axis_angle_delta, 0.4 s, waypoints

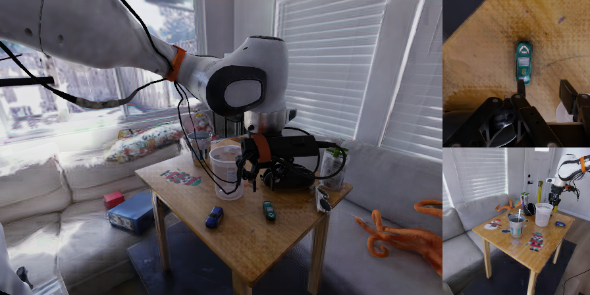R 534 -194 88, 11 4 -99, -70 71 -5, 43. Camera 126 -458 399, 65 66 -39, 71 -71 -2

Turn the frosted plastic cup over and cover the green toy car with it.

position: -6.0 12.2 8.6; rotation: 0.33 -0.93 0.13 22.0; gripper: 3.6
